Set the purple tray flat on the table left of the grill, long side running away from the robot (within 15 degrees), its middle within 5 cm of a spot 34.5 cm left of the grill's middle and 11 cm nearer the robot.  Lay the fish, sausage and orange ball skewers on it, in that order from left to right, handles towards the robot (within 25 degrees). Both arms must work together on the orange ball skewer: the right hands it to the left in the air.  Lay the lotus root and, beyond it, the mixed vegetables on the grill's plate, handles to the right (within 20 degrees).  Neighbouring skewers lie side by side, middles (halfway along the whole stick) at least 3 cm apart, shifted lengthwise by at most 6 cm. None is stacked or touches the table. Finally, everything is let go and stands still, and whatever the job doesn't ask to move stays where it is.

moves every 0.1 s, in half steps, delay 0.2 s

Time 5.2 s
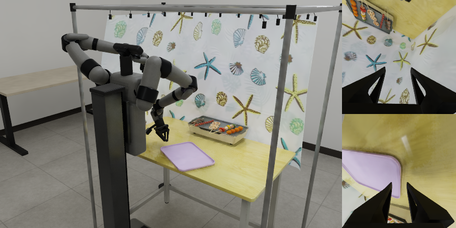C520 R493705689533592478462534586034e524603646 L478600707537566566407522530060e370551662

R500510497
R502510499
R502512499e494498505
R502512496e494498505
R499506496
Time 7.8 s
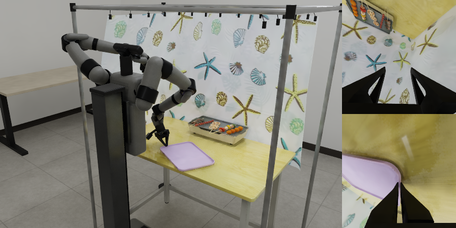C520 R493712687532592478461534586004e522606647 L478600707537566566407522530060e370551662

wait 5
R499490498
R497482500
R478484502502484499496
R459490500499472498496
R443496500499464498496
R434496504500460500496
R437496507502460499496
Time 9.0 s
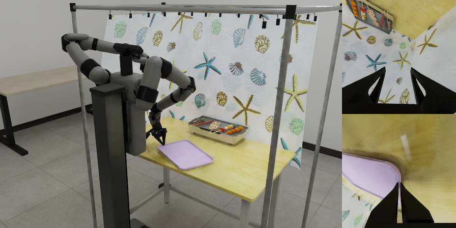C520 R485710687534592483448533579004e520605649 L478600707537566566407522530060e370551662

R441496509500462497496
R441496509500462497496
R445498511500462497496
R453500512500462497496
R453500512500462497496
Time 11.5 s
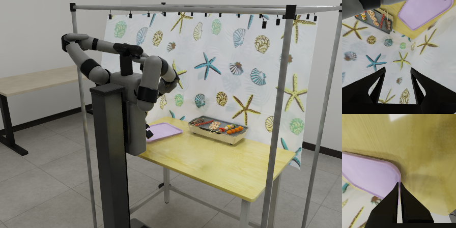C520 R457709710508593537429531437004e500598662 L478600707537566566407522530060e370551662

R559502529502484499496
R569500537503482497496e524500488
R551500525503490497496e524508491
R533502525
R524506527
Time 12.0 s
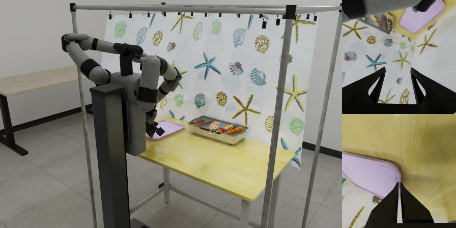C520 R471710717505592538439533428004e502596660 L478600707537566566407522530060e370551662

R521504529
R517504525
R512502521
R508502519503498500497e507518497
R507502515e510518497
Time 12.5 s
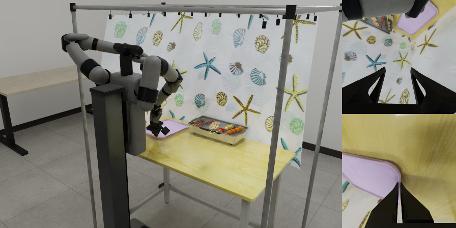C520 R476711722506593537438533429004e503598660 L478600707537566566407522530060e370551662

R507502512
R514504512
R514502514
R510500512
R508500509
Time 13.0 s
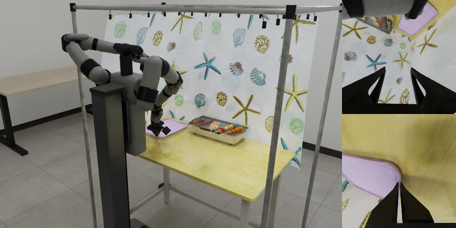C520 R478712724505592538439533428004e504601660 L478600707537566566407522530060e370551662

R505500506
R504500505
R504500505
R502500506
R501500504
hold
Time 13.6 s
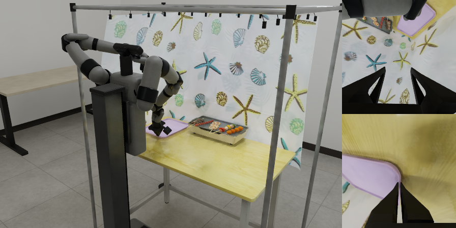C520 R479712725505592538439533428004e504601660 L478600707537566566407522530060e370551662

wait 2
R501498502500498500514
R501498502500498500506
R499480493500500500517
R499464486501500502512
R518458493502514506509
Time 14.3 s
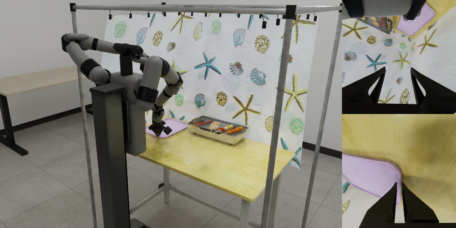C520 R478711724505592538440533427015e505600659 L478600707537566566407522530060e370551662

R548464502502530509500
R562470507503536510500
R556472506504536512500
R552474507504538515500
R554474510504538515500
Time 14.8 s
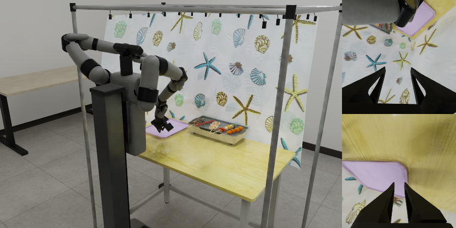C520 R486702724505592539423529442023e512594656 L478600707537566566407522530060e370551662

R556474509504536515500
R555472507504536515500
R553472509504538512500
R553472509504538512500
R550474508504536515500
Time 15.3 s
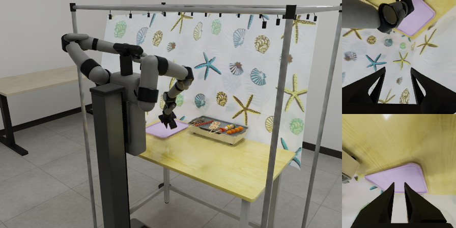C520 R498696727506591540406519471023e520592650 L478600707537566566407522530060e370551662

R553476509504536515500
R555478507504536515500
R552480507504536515500
R556484506503538513500
R558488505503538513500
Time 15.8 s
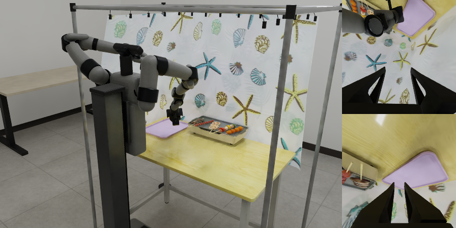C520 R510689729506591541400506502023e525591645 L478600707537566566407522530060e370551662

R558490505503538513500
R557492503503538513500
R534496501502522509500
R531498501503518507505
R531498503502522509505
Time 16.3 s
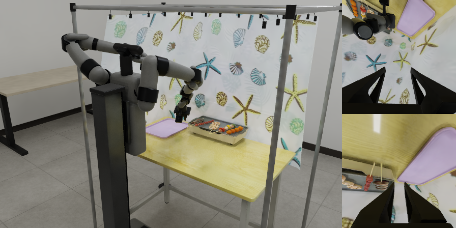C520 R523687731509591541405496530023e529592641 L478600707537566566407522530060e370551662

R535494502502524509500
R523496500501514504500
R517498499501512504500
R517498502501514504500
R521498501501514504500
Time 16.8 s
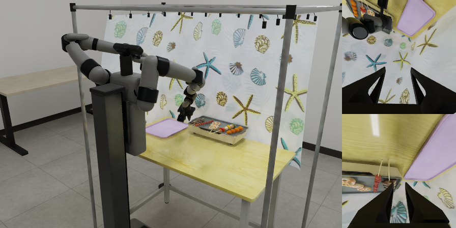C520 R527686732509591541410490542027e530593640 L478600707537566566407522530060e370551662

R518498501501512504500
R516498500501510504500
R516496500501510504500
R516498500501510504500
R516498500500510503500
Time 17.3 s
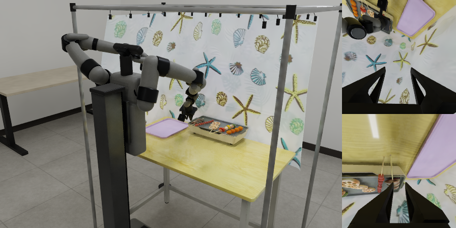C520 R531686732510590542414486549027e531593639 L478600707537566566407522530060e370551662

R510500500500506503500
R504498499
hold
hold
hold
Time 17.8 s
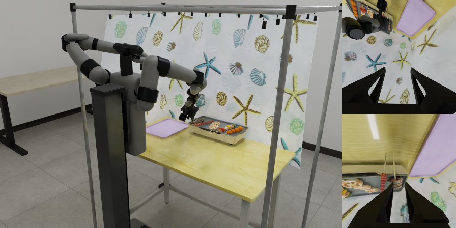C520 R533686732510590541416486552027e531594639 L478600707537566566407522530060e370551662

hold
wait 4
R500508500
R499514498500502500500
R499530496
R502540493500504497500
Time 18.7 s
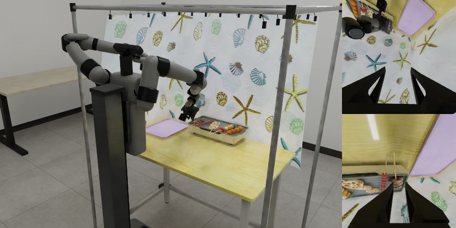C520 R533687732510591541417485553027e531595639 L478600707537566566407522530060e370551662

R504548492500504497496
R498550491499502498495
R499534493499500498474
R497514497499498498477
R497504503502498499492
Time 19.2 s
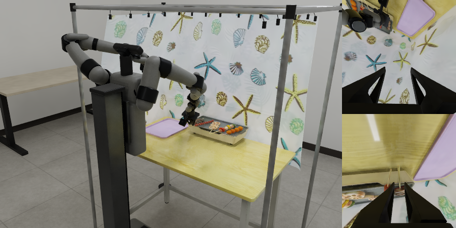C520 R534696730512591540420485557008e531599639 L478600707537566566407522530060e370551662

hold
hold
hold
R499488498
R497474500
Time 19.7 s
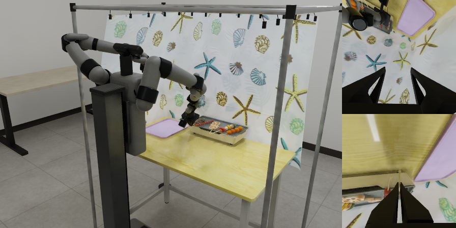C520 R534696730512591541419485557003e531599639 L478600707537566566407522530060e370551662

R500448500
R506432498
R510454497
R507486497
R501502494
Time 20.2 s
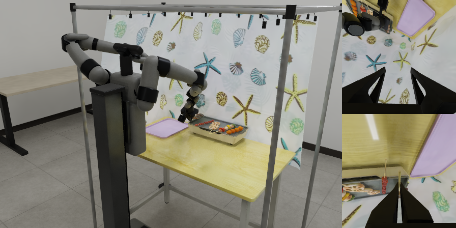C520 R534685732512590543418484556003e532594637 L478600707537566566407522530060e370551662

R499504493
R498502494
R501502494
R499502496
hold
hold
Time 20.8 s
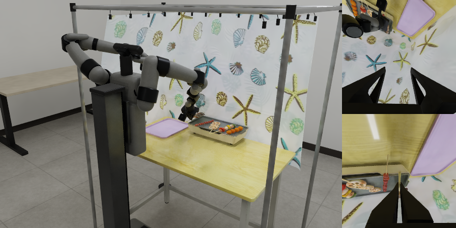C520 R534685731512590542418485556003e532593637 L478600707537566566407522530060e370551662

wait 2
R481502508500502503497
R463504517
R443506528504502505497
R426502539508504507497
R423504539506504508497
R429506536505504506497
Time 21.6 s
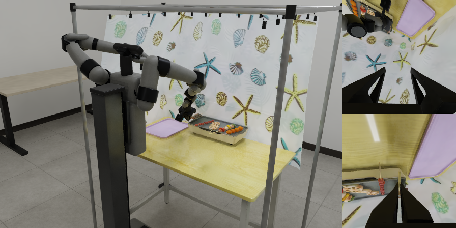C520 R525687733511591541420483558003e531595639 L478600707537566566407522530060e370551662

R429506536507504505497
R429506536507504505497
R428510535505504506497
R429512536505504506497
R432514537504504505497
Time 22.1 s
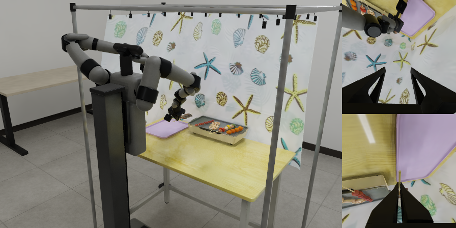C520 R507690740508590544423478559003e526601645 L478600707537566566407522530060e370551662

R435516534
R434516536
R435518537506502501497
R433518538505502503497
R431518535
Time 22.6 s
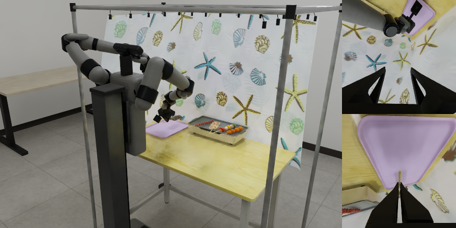C520 R491696747506590544425475561003e517608652 L478600707537566566407522530060e370551662

R432516534
R432518534504502502497
R440516533504504502497
R449512529
R456508525
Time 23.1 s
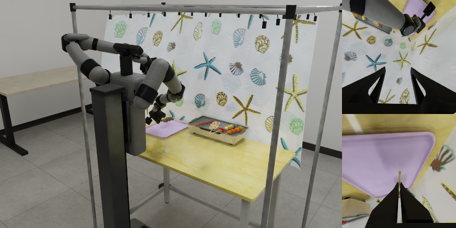C520 R476702754505589545426474561003e505615659 L478600707537566566407522530060e370551662

R474502519
R483508511
R495514509
R493516508
R488510507
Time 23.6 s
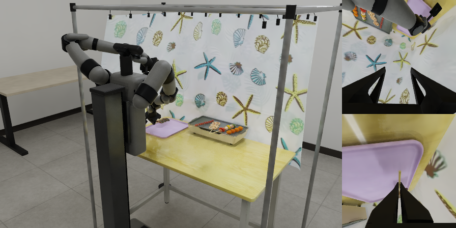C520 R471706757507589545427474563003e497618662 L478600707537566566407522530060e370551662

R486506508e492514499
R489506509e494514499
R495510504
R493510503
R492506506
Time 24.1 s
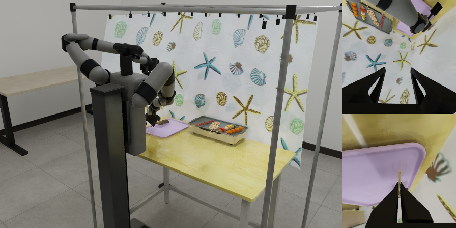C520 R469709758506589545427473562003e494620662 L478600707537566566407522530060e370551662

R491500508
R492496506
R497494505e505504496
R497496505
R497496505
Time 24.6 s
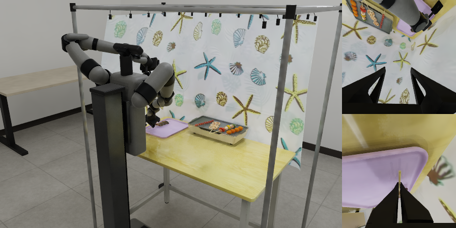C520 R468710758506589545427473562003e492621663 L478600707537566566407522530060e370551662

hold
hold
hold
hold
hold
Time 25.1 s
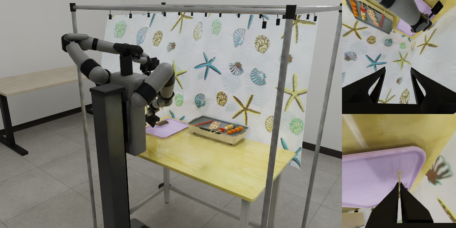C520 R468710758506589546426473562003e492621663 L478600707537566566407522530060e370551662

hold
R500500500501500502517
R500500500501500502517
R498498501501500502513
hold
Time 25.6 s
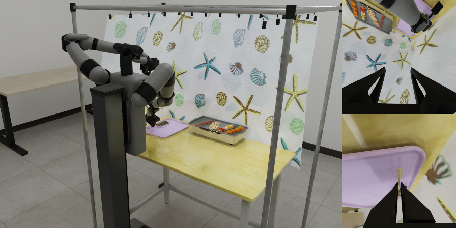C520 R468709759505588546426472561017e493621662 L478600707537566566407522530060e370551662

hold
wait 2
R502480499
R502458499
R539446484499502496500
R573448467498506494500
